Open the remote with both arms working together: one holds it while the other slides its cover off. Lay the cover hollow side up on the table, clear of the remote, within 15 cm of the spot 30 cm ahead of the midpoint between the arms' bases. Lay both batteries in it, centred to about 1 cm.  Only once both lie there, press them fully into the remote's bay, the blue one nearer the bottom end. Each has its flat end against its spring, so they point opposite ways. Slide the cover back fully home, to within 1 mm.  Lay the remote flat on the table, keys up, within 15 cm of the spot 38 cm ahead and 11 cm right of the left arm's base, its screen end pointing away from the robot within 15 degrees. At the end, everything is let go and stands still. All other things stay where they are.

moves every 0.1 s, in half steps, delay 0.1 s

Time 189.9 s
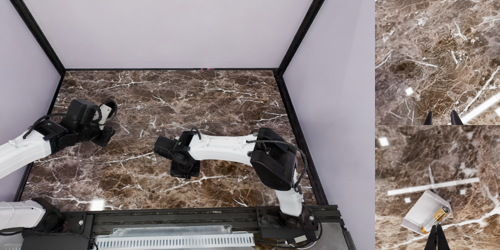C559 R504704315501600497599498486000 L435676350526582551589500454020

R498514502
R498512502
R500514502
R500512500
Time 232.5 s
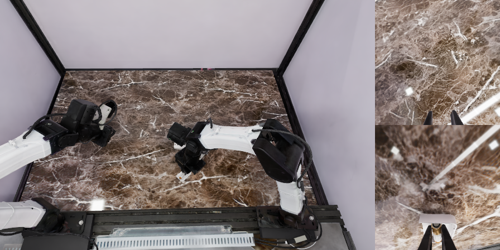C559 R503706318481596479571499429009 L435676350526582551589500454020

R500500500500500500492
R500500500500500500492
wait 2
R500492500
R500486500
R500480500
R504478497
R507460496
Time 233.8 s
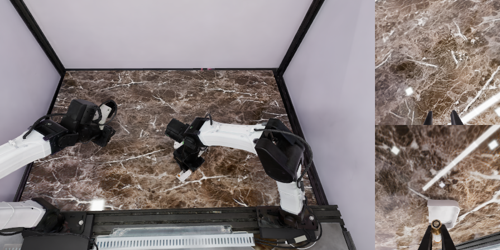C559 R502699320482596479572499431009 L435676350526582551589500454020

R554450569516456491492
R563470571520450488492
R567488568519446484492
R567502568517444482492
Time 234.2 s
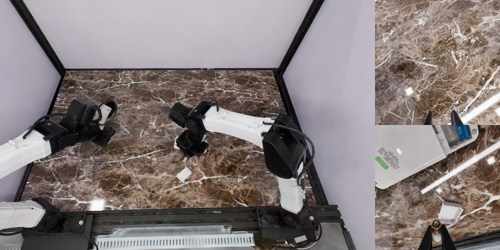C559 R507692333485598486583505444009 L435676350526582551589500454020

R563508569517444482492
R551508549511456485492
R545510540511460485492
R535512534510464488492
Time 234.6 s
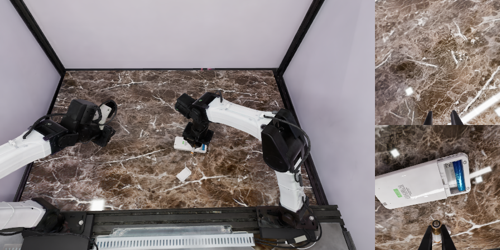C559 R514694342492599491592504462009 L435676350526582551589500454020

R532514537510466490492
R532516537508470490492
R526510529507478493492
R519508525507480495492
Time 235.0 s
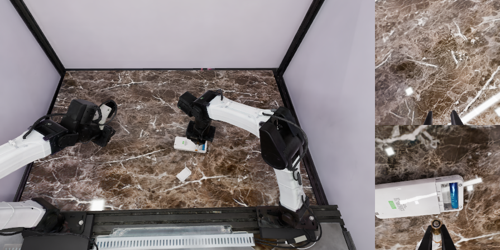C559 R517696346497600493596501474009 L435676350526582551589500454020

R514506522507482495492
R515508524507484496492
R515510526507486496492
R515510526507486496492
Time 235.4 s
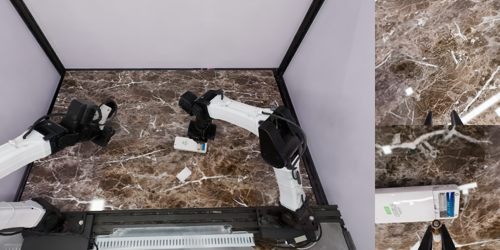C559 R519697348499600494598500480008 L435676350526582551589500454020

R515512526507486496492
R512510518505488497492
R509508515505492497492
R508506511504494497492
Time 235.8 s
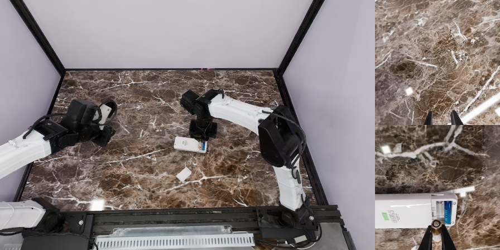C559 R520697350499600496599500483008 L435676350526582551589500454020

R508506509504496497492
R508506509
R508506509
R507506507
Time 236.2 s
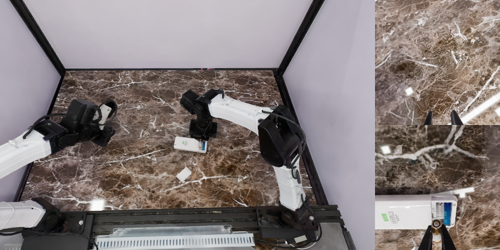C559 R520697351499600497599500484008 L435676350526582551589500454020

R507506505
R504504499
R504504497
R503504495
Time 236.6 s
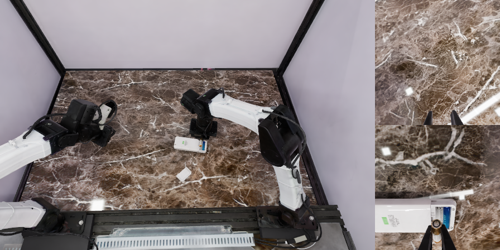C559 R520697352500600498599500485008 L435676350526582551589500454020

R503504495
R503504495
R501502496
hold
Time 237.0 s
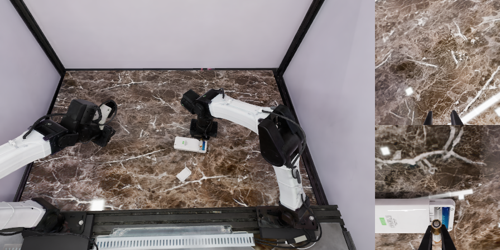C559 R521698351500600497599499485008 L435676350526582551589500454020

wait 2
R498504500
R498508500503500504492
R498512500505500505492
R498514500507500505492
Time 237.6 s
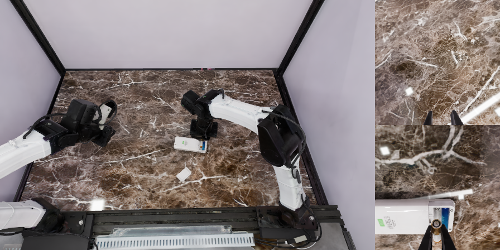C559 R521700351501600497599499485008 L435676350526582551589500454020

R493500505507500507492
R488486511510500508492
R490480510507500507492
R491478508507500505492
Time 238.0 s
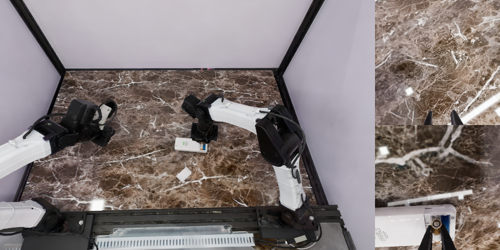C559 R521703351500600498599499485008 L435676350526582551589500454020

R491478506505500505492
R493478505505500505492
R491478506505500505492
R493478505505500505492
R493480505505500505492
R495484505505500503492
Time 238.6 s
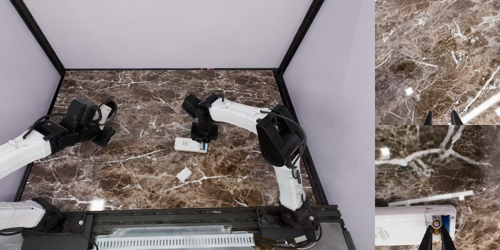C559 R521701351499600499599501485008 L435676350526582551589500454020

R496492503
hold
hold
hold
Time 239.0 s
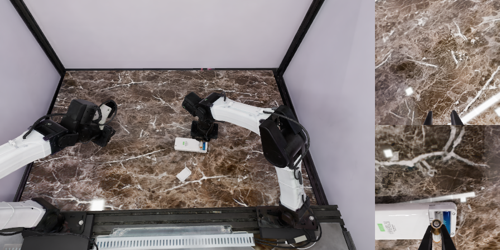C559 R521700352498600500599502485008 L435676350526582551589500454020

R500506500
R500508500498496498492
R500510500498494498492
R500514498498492498492
R500516498495492497492
R499520496495494497492
R501522496495496497492
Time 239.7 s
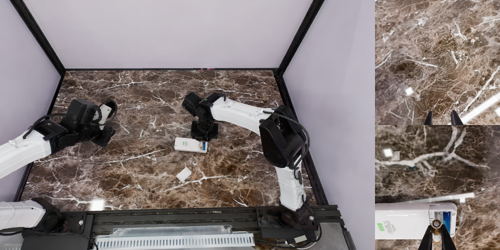C559 R521700352498600501599502487009 L435676350526582551589500454020

R501524494495496495492
R503526493493496495492
R502528491493498495492
R502528491493498495492
R502526491493498495492
R503526493493498495492
R502528491493498495492
R503526493493498495492
R503524493495498495492
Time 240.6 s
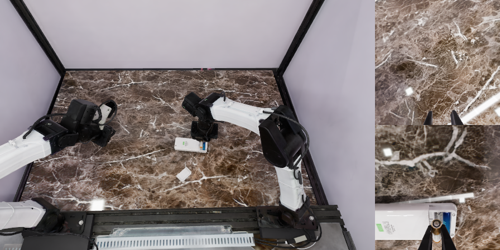C559 R521701351499600500599501487009 L435676350526582551589500454020

R501516494
R499504496
hold
hold
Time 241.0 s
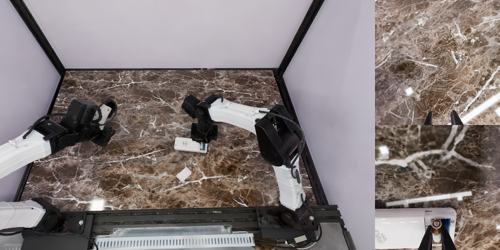C559 R521703351501600498599499488009 L435676350526582551589500454020

hold
R499500496
R499500494
R499500494
R499500494
R499500494
R499500494
R499500494
R501500496
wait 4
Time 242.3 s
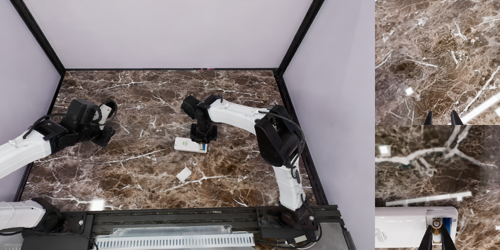C559 R521704351501600498599499489009 L435676350526582551589500454020

hold
hold
R502500498498500500514
R502500498498500500508
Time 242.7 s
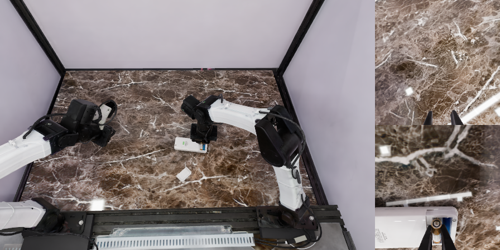C559 R521704350500600499599499489009 L435676350526582551589500454020

R502500498498500500506
R498496502
R496496503
R497496505
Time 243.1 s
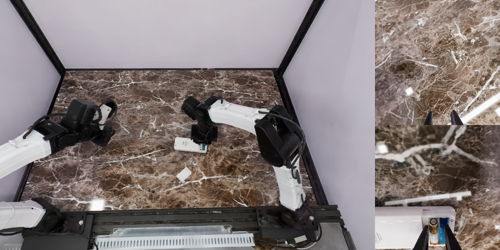C559 R522704350501600498599499489016 L435676350526582551589500454020

R497496505
R497496505
R497496505
R495488507503500504500
R495480507505500505500
R494474509505500505500
R494466509507500507500
R492460510510500508500
R490456512510500510500
R492462512510500508500
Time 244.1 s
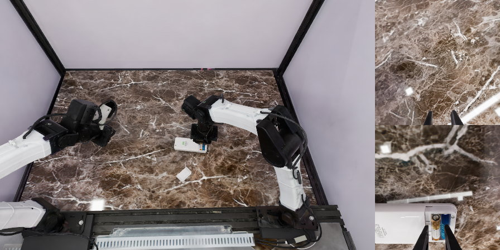C559 R521701350498600499599501489016 L435676350526582551589500454020

R497476507505500505500
R499484506
R499488506
R499488506504500501484
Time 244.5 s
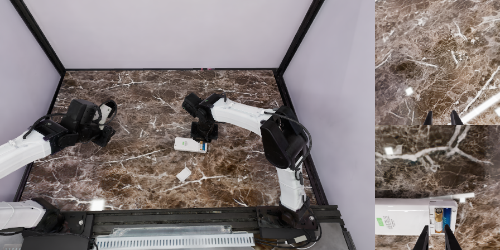C559 R520700350497600500599503489016 L435676350526582551589500454020

R499488506504500501484
R499488506504500501494
R499488506
R499490506
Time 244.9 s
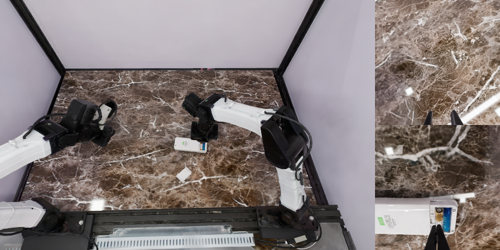C559 R520699350496600501599504489000 L435676350526582551589500454020

R501494504
R501500506
R503506505499500496500
R504510507
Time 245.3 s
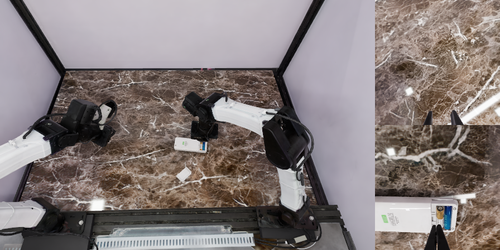C559 R520698351496600501599504489000 L435676350526582551589500454020

R504514507
R507522503495500493500
R508528500494500491500
R511530502492500489500
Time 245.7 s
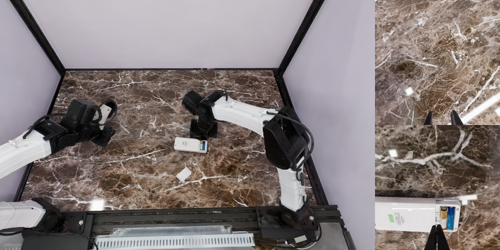C559 R518696352494600504599506489000 L435676350526582551589500454020

R513540502491498487500
R516544497489498488500
R517542495489500488500
R517538495492500489500
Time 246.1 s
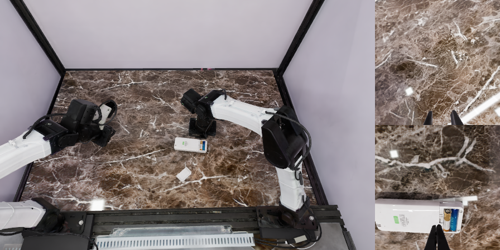C559 R518697353495600503599506489000 L435676350526582551589500454020

R515536495492500489500
R516536497492500489500
R515536495492500489500
R515532495492500491500
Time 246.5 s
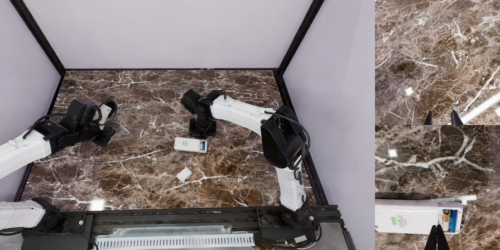C559 R519699353497600501599504489000 L435676350526582551589500454020

R511520496495500495500
R506506499
hold
hold
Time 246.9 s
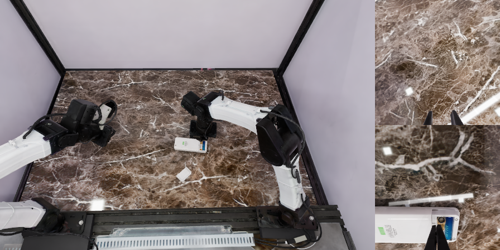C559 R520701353499600500599501489000 L435676350526582551589500454020

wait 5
R502502498
R504504497
R505506497
R505508497
R504506497
hold
hold
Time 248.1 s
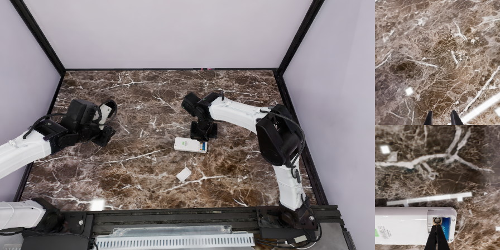C559 R521702352500600498599500489000 L435676350526582551589500454020

hold
hold
R498498502
R497496505
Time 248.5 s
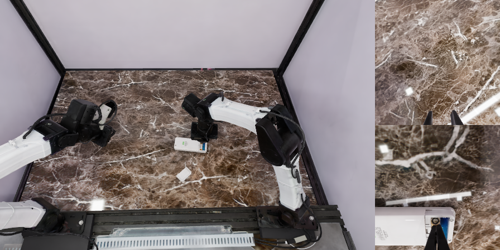C559 R521703351500600498599499489000 L435676350526582551589500454020

R497496505
R497496505
R497496505
R496496503
R496496503
R498496502
R498496502
R498496502
R498498500500500498500
R500502500
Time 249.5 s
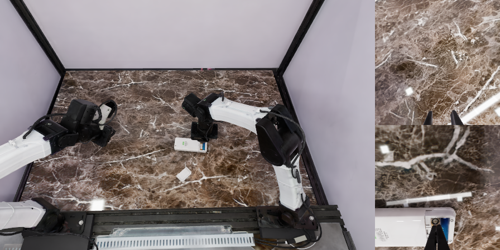C559 R521703352500600498599500489000 L435676350526582551589500454020

R500506500
R500512498
R500518500
R500524500
R500524500
R500528498
R500532498
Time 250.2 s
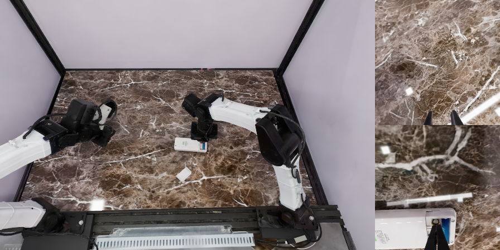C559 R521703352499600499599500489000 L435676350526582551589500454020

R500534498
R500538498
R500544498
R500544498
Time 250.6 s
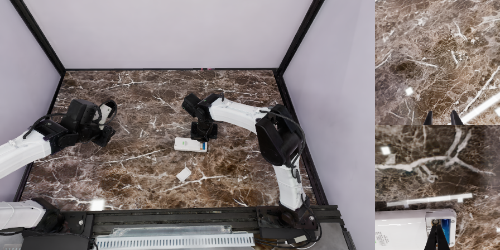C559 R521703352499600500599500489000 L435676350526582551589500454020

R500542498
R497542496
R497542496
R499542496
R499542496
R499540496
R497540496
R499540496
R499540496
R499540496
R499540496
R497540496
R497540496
R499540496
R499540496
R500500500500500500500
hold
hold
hold
hold
R500500500
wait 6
R500508500
R500516502
R500526502
R500534502
R500546502
R500554502
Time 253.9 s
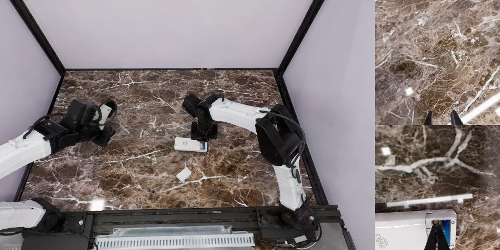C559 R521704353499600500599501489000 L435676350526582551589500454020

R500554502
R500548502
R500548500
R500530500
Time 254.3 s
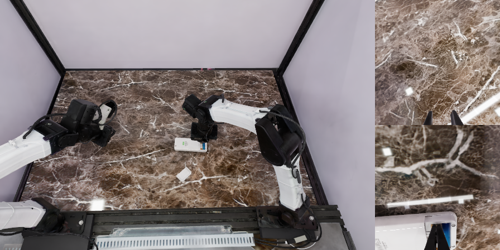C559 R521704353499600501599501489000 L435676350526582551589500454020

R500514500
R500516500
R500516500
R500516500
R500516500
R500516500
R500516500
R500516500
R500516500
R500516500
R500516500
R500516500
R500516500
R500516500
R500516500
R500516500
R498506502500500500500
R498494502500500502500
R496484503503500504500
R495474505
R495448505505498503500
R495422505505498505500
R495420503510482508500
